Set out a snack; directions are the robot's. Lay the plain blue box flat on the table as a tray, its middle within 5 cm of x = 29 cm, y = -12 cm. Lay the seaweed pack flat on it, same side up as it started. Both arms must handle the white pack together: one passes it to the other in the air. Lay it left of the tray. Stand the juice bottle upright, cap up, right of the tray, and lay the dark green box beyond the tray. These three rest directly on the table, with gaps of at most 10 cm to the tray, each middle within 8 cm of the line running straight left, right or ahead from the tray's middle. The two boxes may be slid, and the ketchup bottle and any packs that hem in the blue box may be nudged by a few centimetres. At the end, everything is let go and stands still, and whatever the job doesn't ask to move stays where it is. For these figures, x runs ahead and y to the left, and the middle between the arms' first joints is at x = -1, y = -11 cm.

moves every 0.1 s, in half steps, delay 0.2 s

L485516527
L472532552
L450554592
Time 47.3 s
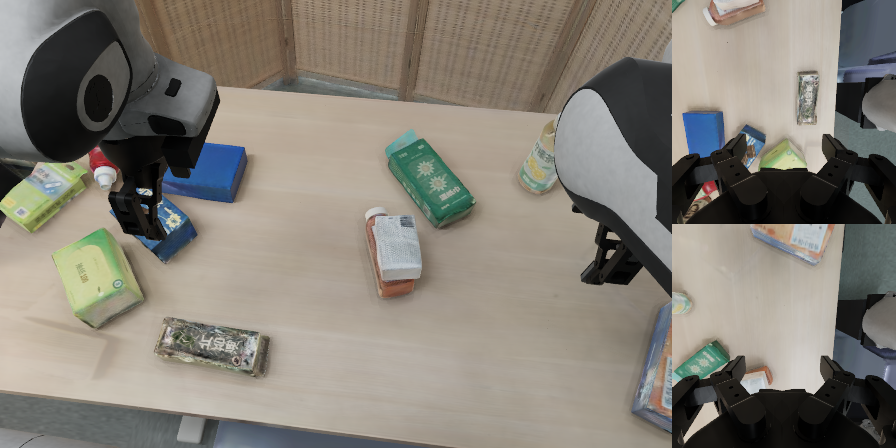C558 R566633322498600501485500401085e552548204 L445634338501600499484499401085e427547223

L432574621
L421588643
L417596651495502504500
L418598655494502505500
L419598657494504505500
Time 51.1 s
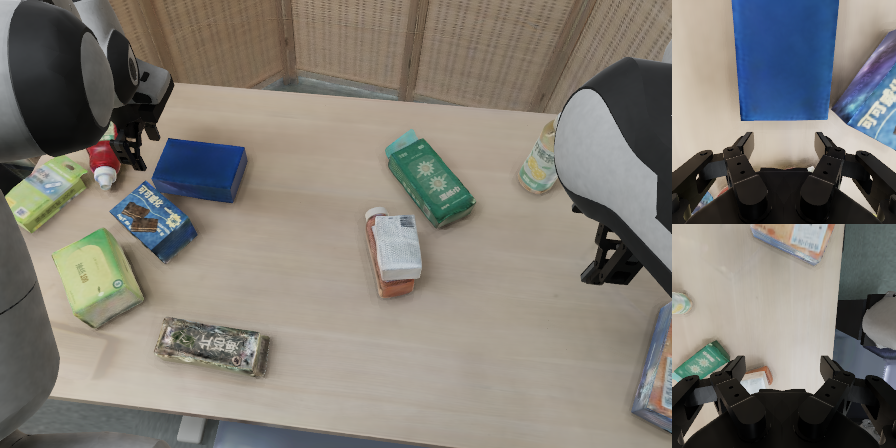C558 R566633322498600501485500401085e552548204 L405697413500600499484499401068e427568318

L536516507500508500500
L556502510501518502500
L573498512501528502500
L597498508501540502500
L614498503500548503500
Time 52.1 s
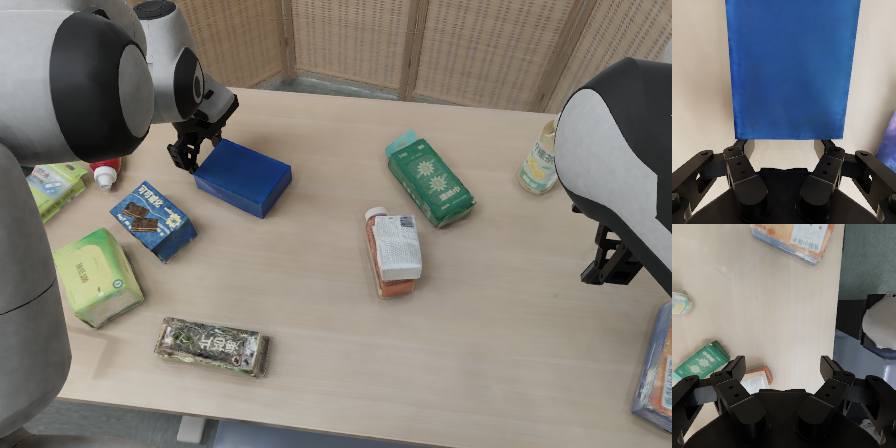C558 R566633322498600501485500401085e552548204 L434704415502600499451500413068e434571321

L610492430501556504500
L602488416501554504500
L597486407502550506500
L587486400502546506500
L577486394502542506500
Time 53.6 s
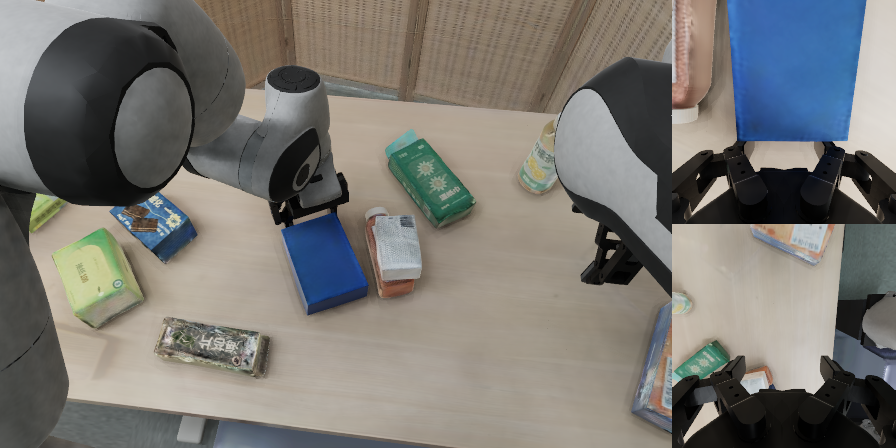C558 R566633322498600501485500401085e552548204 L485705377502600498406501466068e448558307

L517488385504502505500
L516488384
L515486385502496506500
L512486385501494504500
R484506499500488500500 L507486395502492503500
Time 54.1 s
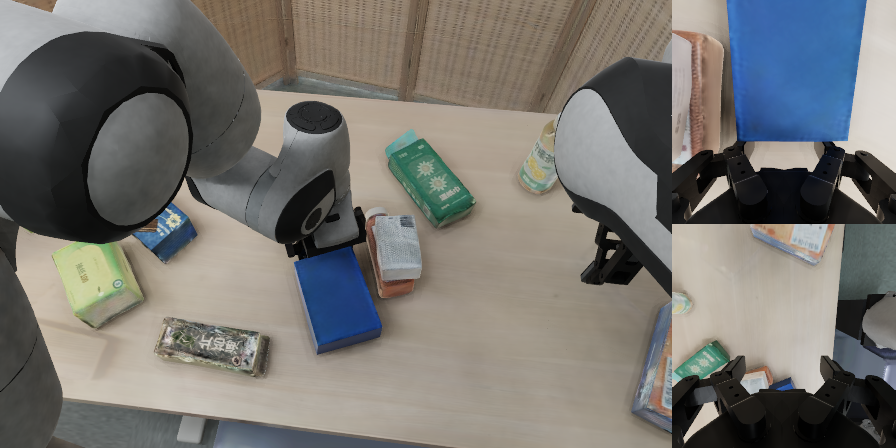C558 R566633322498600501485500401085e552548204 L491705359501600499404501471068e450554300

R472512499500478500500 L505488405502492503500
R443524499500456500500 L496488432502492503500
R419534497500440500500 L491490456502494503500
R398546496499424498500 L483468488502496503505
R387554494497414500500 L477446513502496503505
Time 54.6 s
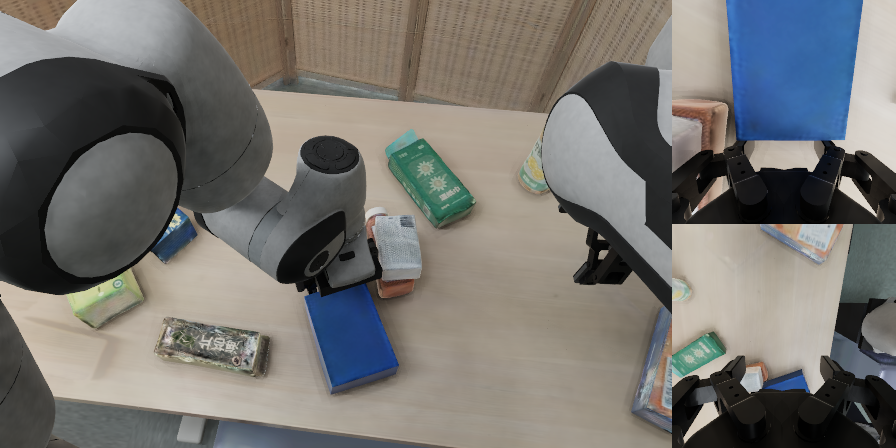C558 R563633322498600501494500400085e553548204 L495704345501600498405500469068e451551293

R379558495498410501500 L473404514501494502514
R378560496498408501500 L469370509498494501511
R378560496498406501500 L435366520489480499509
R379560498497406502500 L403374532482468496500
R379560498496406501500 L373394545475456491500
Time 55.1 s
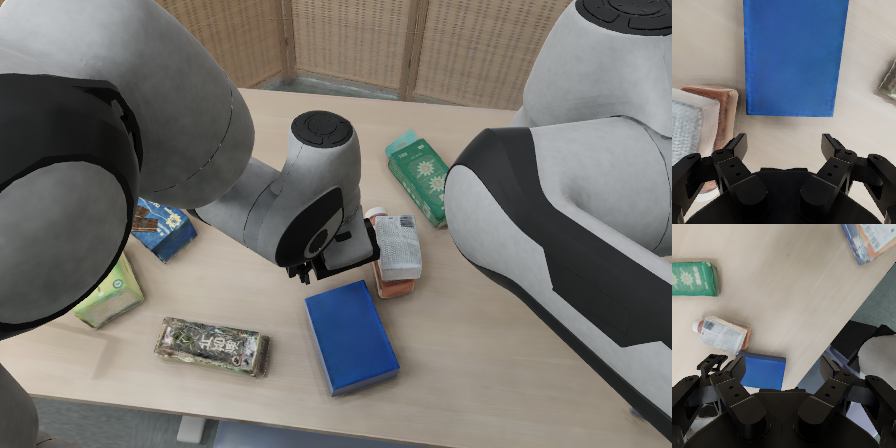C558 R541641321500600500550500413085e560547207 L493693349502600499406501465084e447547286

R379560498496406501500 L359412556473450488500
R378562499496406501500 L359424559472448484500
R376560500496406501500 L364430560471448482500
R376558503496406501500 L373430561471448479500
R374556504496406501500 L378428562473448478500
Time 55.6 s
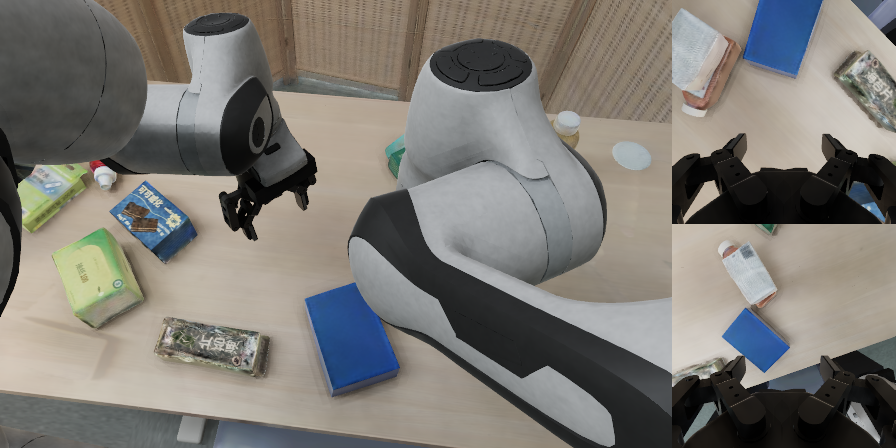C558 R519650320501600500590499457085e563543218 L470674360512598487421501438084e438542275

R372556505496406501500 L390434560476452476500
R372558505496406501500 L399444558477456477500
R371558507494406499500 L425462543481466482500
R371560507494406499500 L448476530485476487500
R371560509496406498500 L478490514488486491500
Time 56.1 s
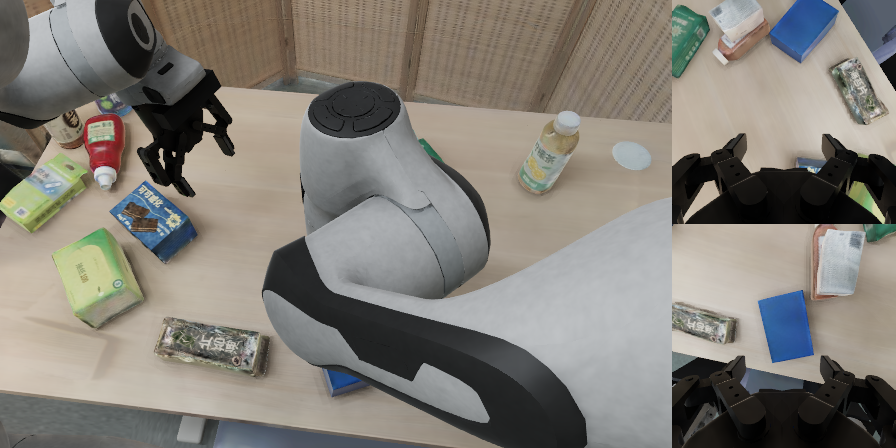C558 R497659319501600501599499516085e558540233 L446660373531593483446502416084e432543278

R371562509496406498500 L497498502489494496500
R371564509496406498500 L504500495490498497500
R372564511498406497500 L505500491492498499500
R373564512499404498500 L505500491492498499500
R373564512499404498500 L504498489492498499500
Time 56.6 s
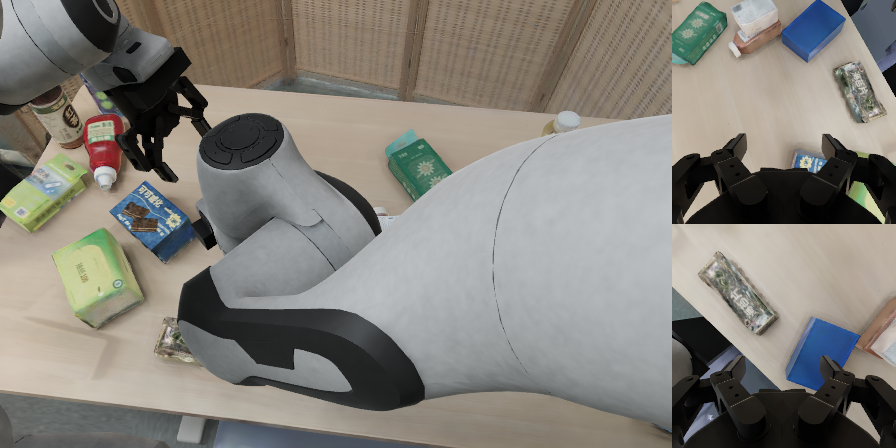C558 R474667318501600500573499569085e546541248 L441658377536591482453502412084e430544282

R380580512499412498500 L502500493494498499500
R389594513499418498500
R419608513499442498500
R444614513499462498500
R469586512499478498500
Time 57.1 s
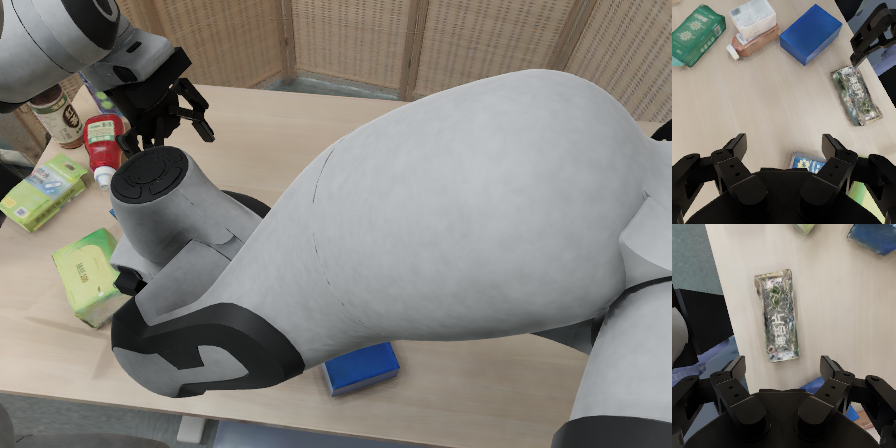C558 R453678318501600501526499597085e532547261 L442658375537591480453500412084e430544282

R481554512499488498500
R487524510500492500500
R490506510
R493502511
R495504506
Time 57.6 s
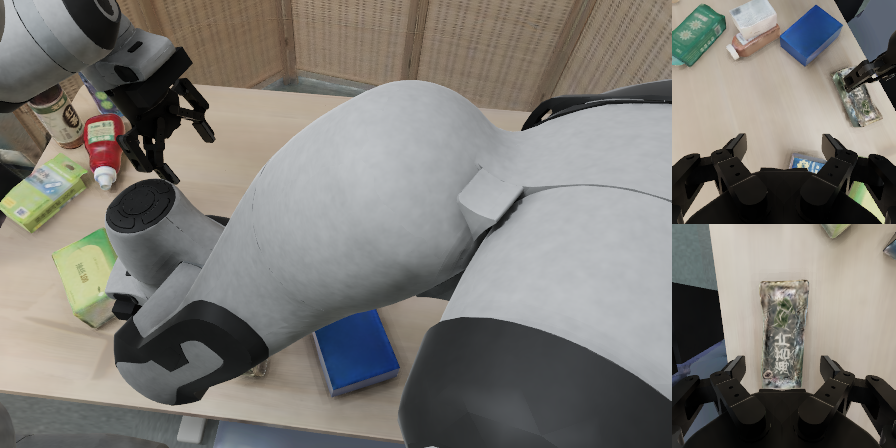C558 R448690319501600500515500599085e524553270 L442658375537591480453499412084e430544283

R496506505
R498508504
R500508503
R500506503
hold
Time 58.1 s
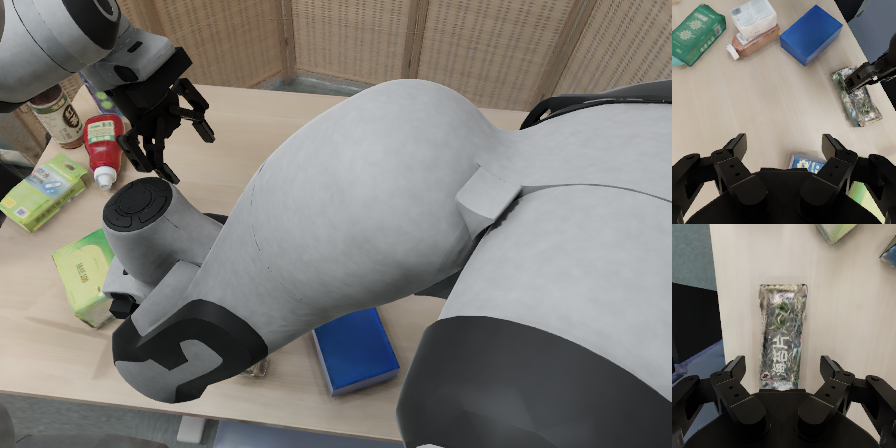C558 R448690319501600501513499599085e523553270 L442658375537591480453499412084e430544283

hold
hold
hold
hold
hold
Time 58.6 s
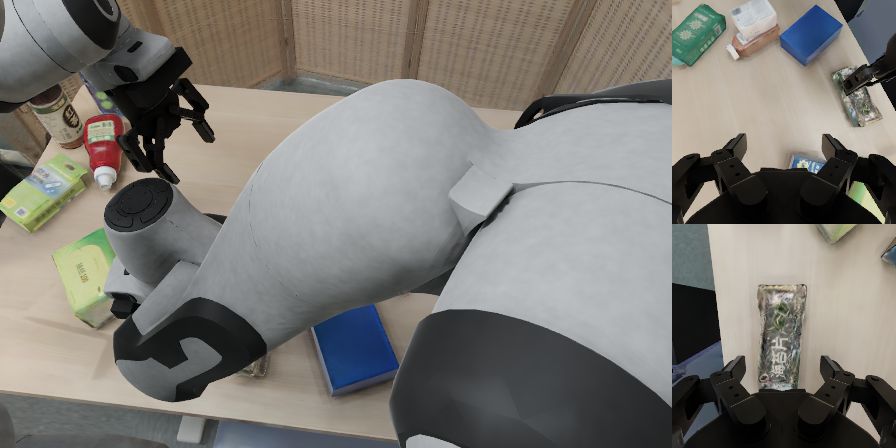C558 R448691320501600500513499599085e523553271 L442658375537591480453499412084e430544283

hold
R492516496500506500500
R485536497500514500500
R486550495500514500500
R486560495499512498500
R490562497500508497500
R492560499502508499500
R493552501502506499500
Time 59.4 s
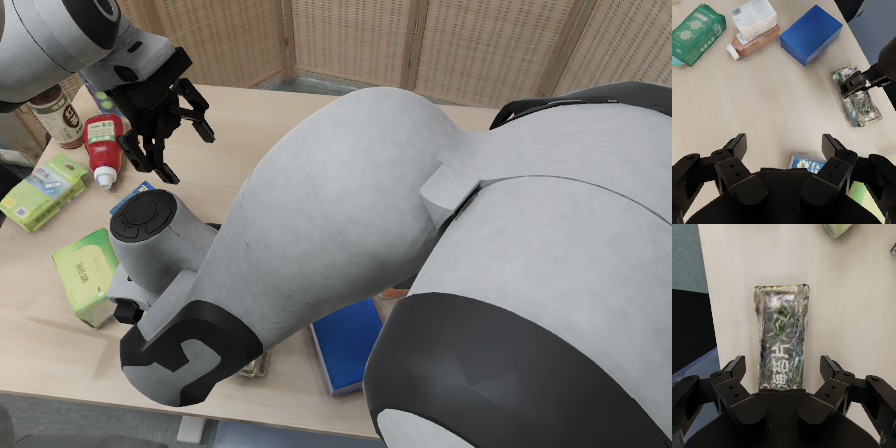C558 R447697319501600500516500599085e520556274 L442658375537591480453499412084e430544283

R493544501502506499500
R493528501502506499460
R494516502502506499460
R494506502502506499460
R494502502502506499460
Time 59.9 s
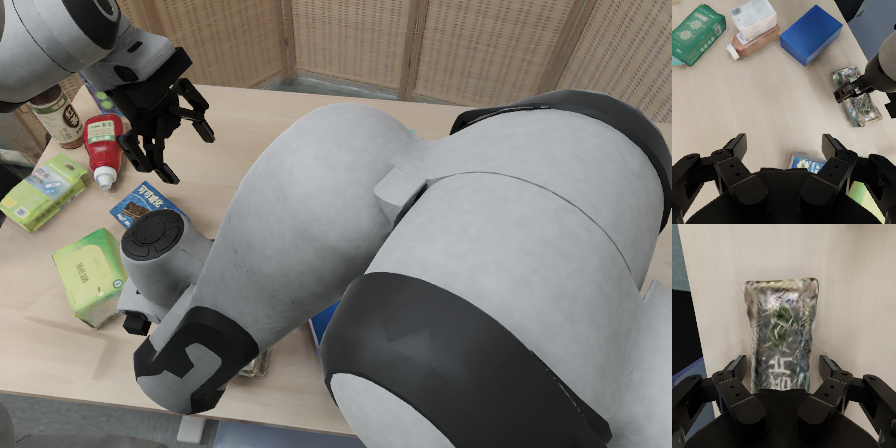C558 R446705319501600499516501599077e516561277 L442658375537591480453499412084e430544283

R496500501502506499460
R498504497502506499460
R499504496502504499460
R500504497502504499460
R500504497
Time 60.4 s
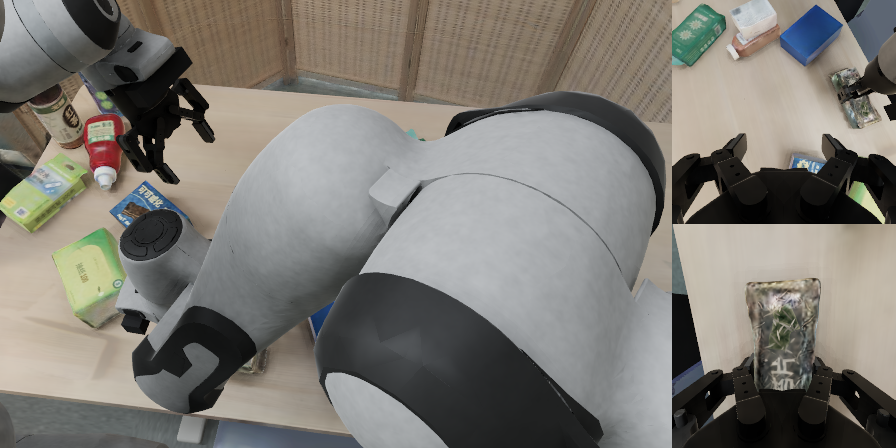C558 R446706320501600500518500598054e516561278 L442658375537591480453499412084e430544283

R503504498
R503488498
R503474498
R503442498
R503410498
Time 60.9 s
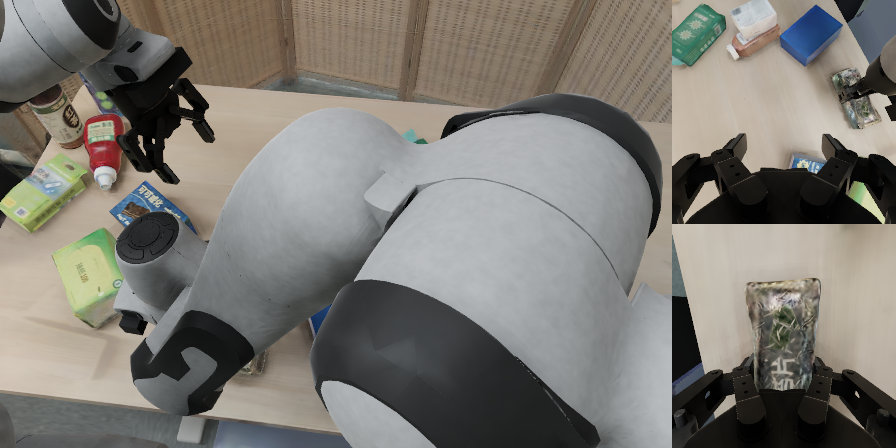C558 R445705320501600501519499598054e516561277 L442658375537591480453499412084e430544283

R505390496
R508382494
R511408491
R514440489
R516466485
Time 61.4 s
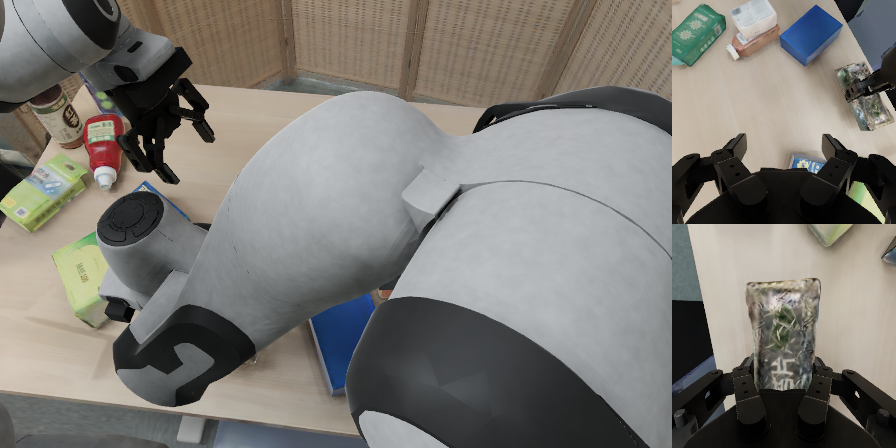C558 R444696321501600502519498598054e519557274 L442658375537591480453499412084e430544283

R518482484494498499490
R518486484494498499490
R516484485494498499490
R513482487
R509484493
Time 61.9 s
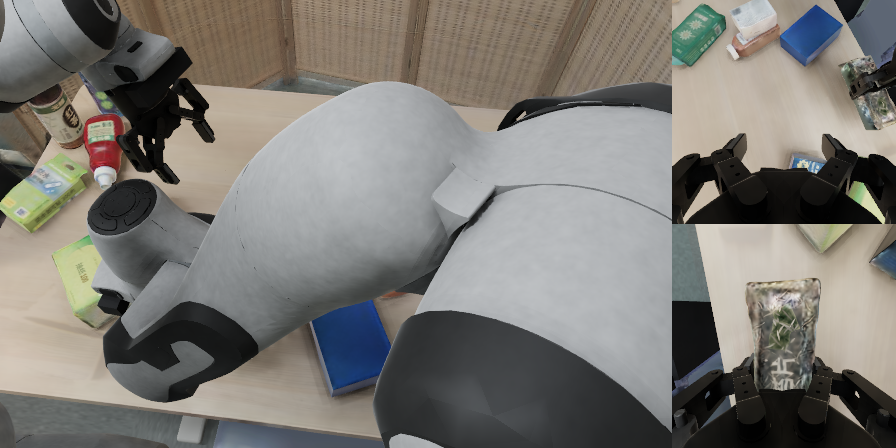C558 R444691321501600502520498598054e522554271 L442658375537591480453499412084e430544283

R506488495
R503494498
hold
hold
R498504501
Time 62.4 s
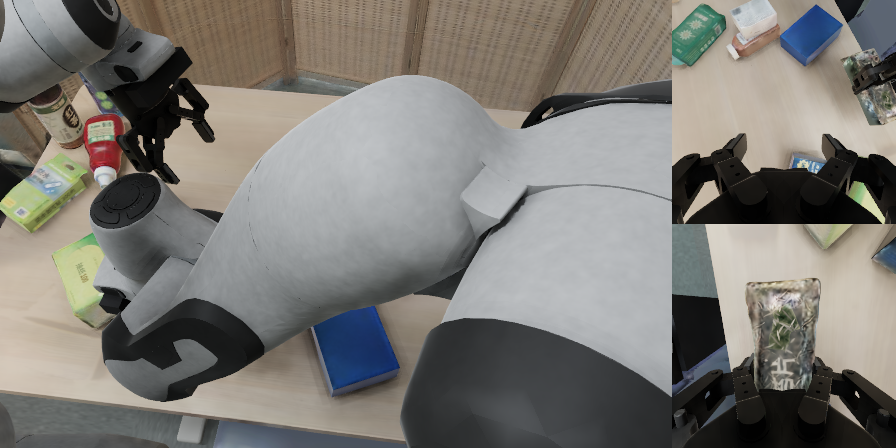C558 R446688319501600501519499598054e524553270 L442658375537591480453499412084e430544283

R497504502
R497504502
R497504502
R497504502
R497504502
R497504502
R512502503500510500490
R528500506500518500490
R560498509500536500490
R589492510500552500490
R620484511503568500490
R641476509506580501490
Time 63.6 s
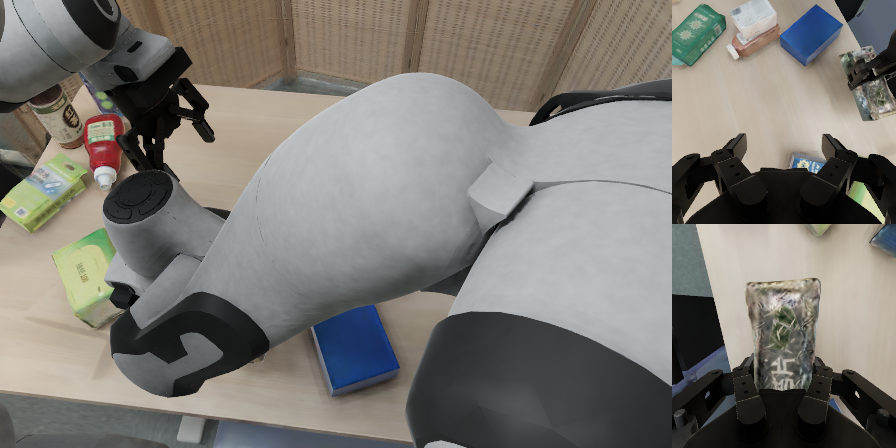C558 R450689320502600499527501596054e525552270 L442658376537591480453500412084e430544283

R655470507507586502490
R659468503507590502490
R658468501507590502490
R655470501507590502490
R637478500507582502490
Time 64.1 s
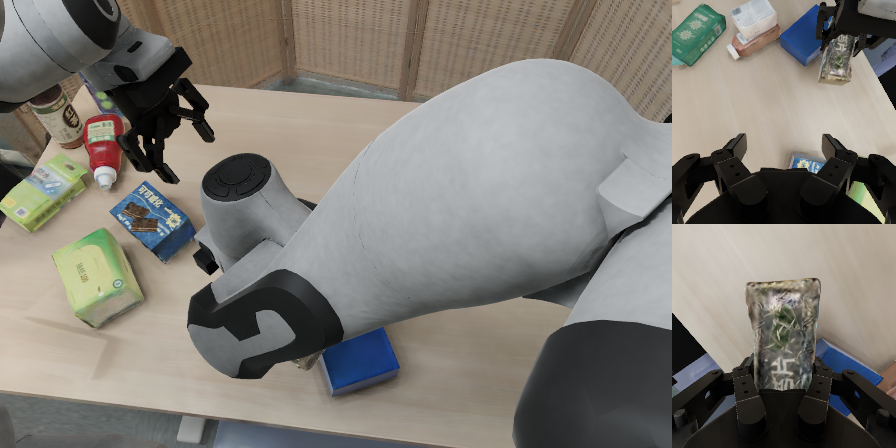C558 R476688323503600497569500572054e535546264 L442658376537591480453500412084e430544283

R620488498507574502490
R578514496507552502490
R544536494507532502490
R515542493507518502490
R502542496506510501490
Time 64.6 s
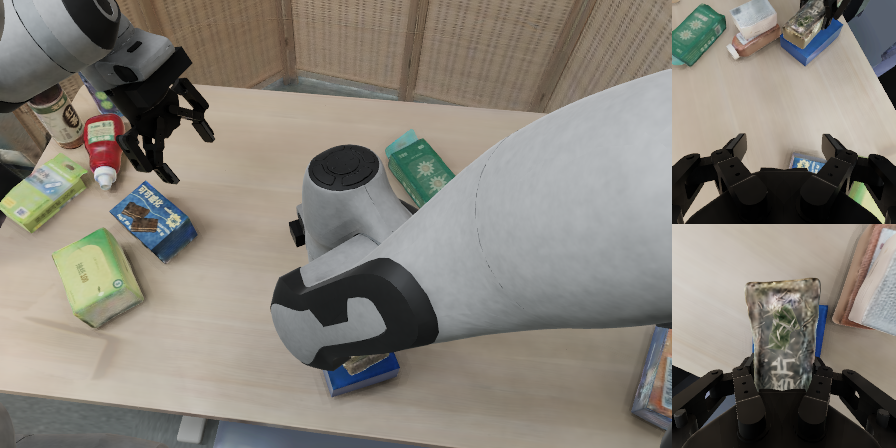C558 R499687324502600497593499536054e544543258 L442658376537591480453500412084e430544282

R498538501504508502490
R495536504504506502490
R496526505506506501490
R496516505504504499490
R496510505504504499531
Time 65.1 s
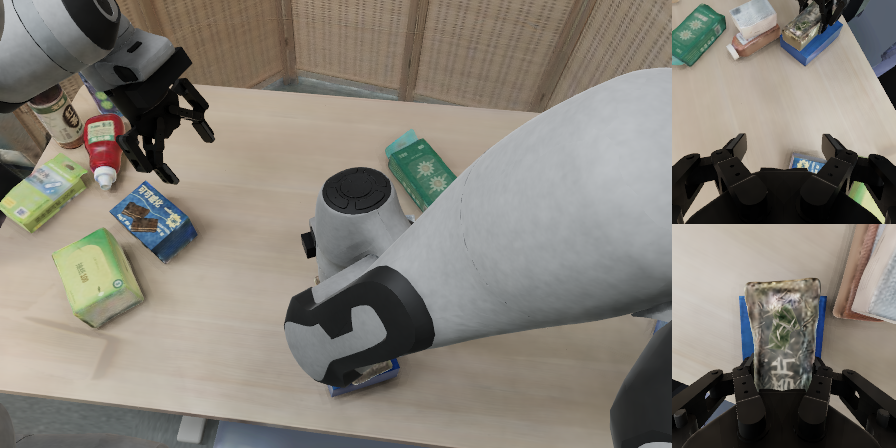C558 R501693323501600497595500532054e542544261 L442658375537591480453500412084e430544282

R495506506506504501531
R495504506506504501531
R495504506506504501524
R498474504503502500515
R498444501502502499506
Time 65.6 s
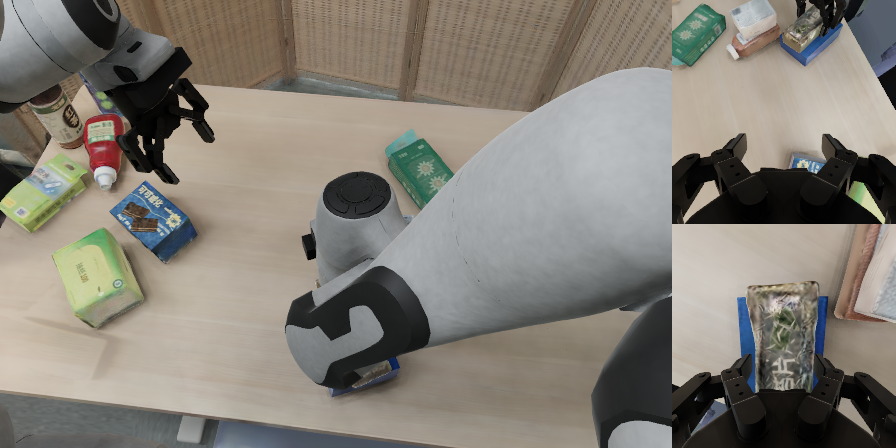C558 R501694324501600498595500531075e542544262 L442658375537591480453500412084e430544282

R506410518496504498500
R514384535489506496500
R533392578478512494500
R548412614467518493500
R558440643457520493500
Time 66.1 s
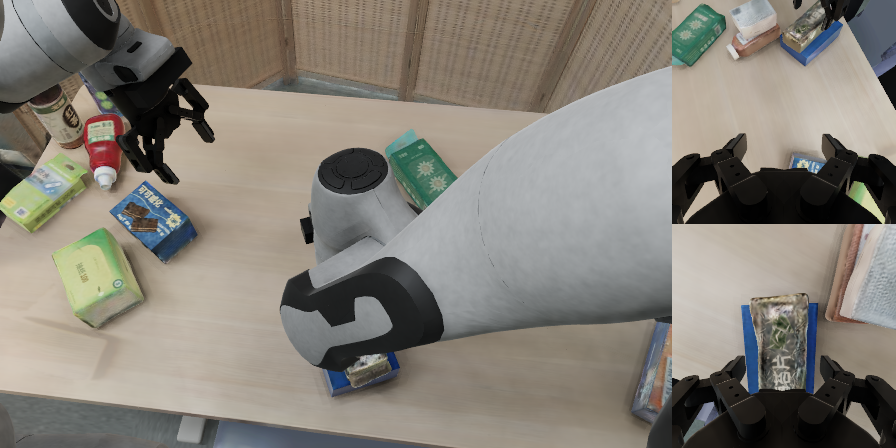C558 R501688326502600497596499529085e544543258 L442658375537591480453500412084e430544282

R556462657451520495500
R549478664446518496500
R539488667445518497500
R533506657446516499500
R527518646448516502500
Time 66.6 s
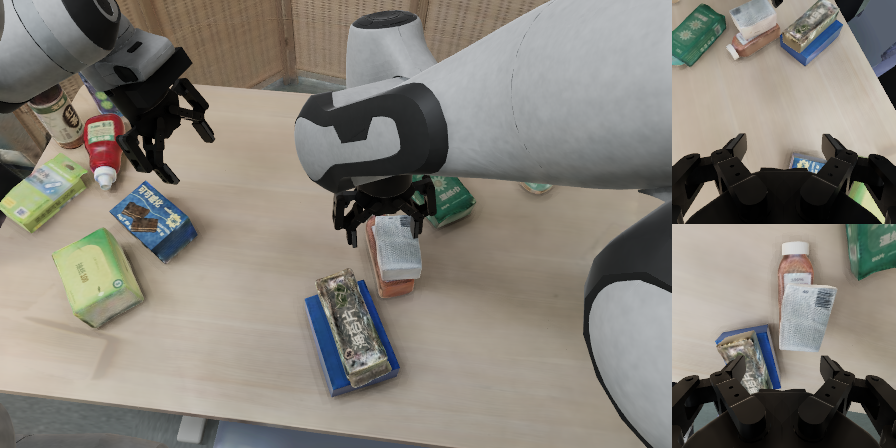C558 R515672351507596474599496513085e544547271 L442658375537591480453500412084e430544282

R511544590461510505500
R495562539473504508500
R483548508483498508500
R475518494489496509500
R476490498493496511500
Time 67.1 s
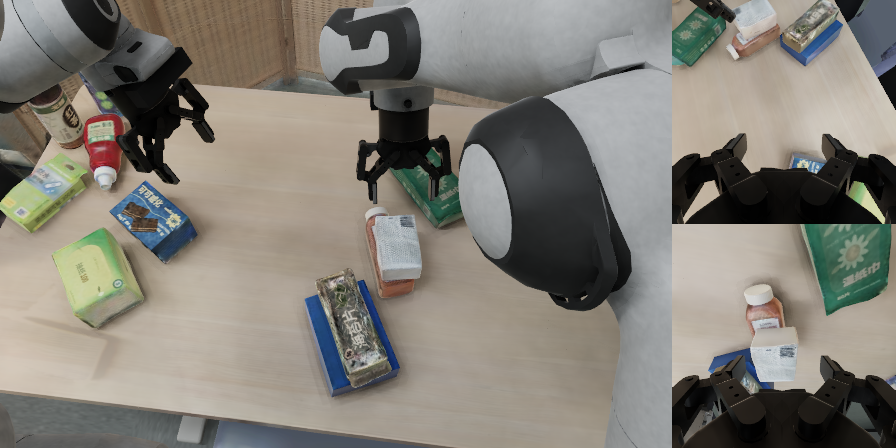C558 R523678370506588453600495503085e541563295 L442658375537591480453500412084e430544282

R477476503496496511500
R478474502496498511500
R480476498495498509500
R485482497496498508500
R490488497496498505500
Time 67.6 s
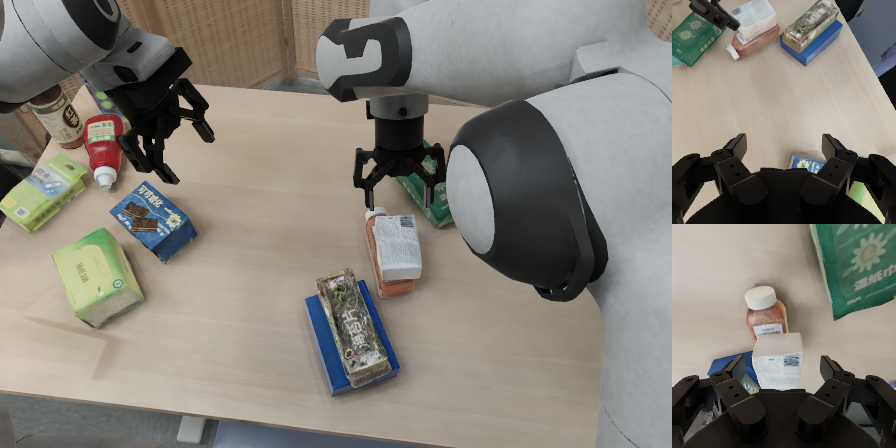C558 R522682369505587450600496504085e540567298 L442658375537591480453500412084e430544282

R496494498
hold
hold
hold
hold
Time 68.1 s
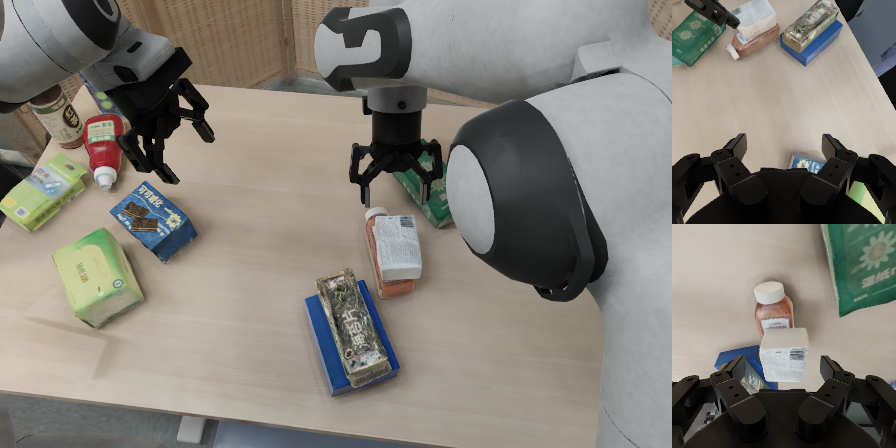C558 R520680369503586449600499505085e540567298 L442658375537591480453500412084e430544282

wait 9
R503516488
R504530476
R505544468
R504552466503502500500
R504554469
R501552472
R502546476
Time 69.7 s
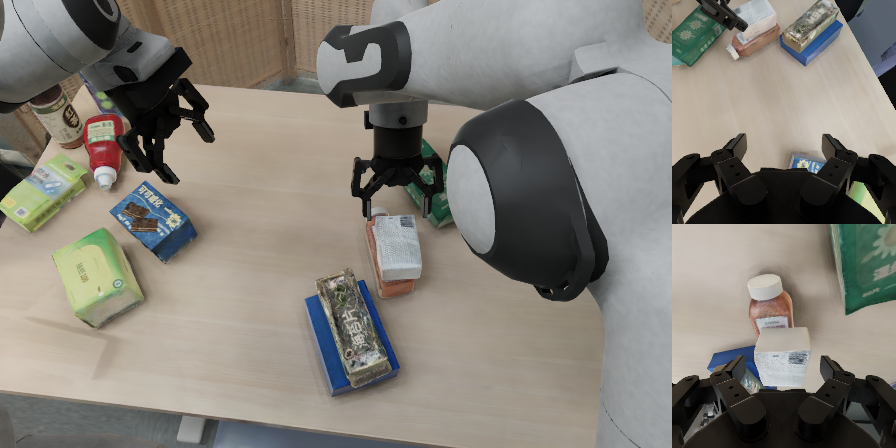C558 R521685365504585447600499505085e540567298 L442658375537591480453500412084e430544282

R500540480
R500528487506502501460
R499518493506502501460
R499510498506502501460
R498506501506500501460
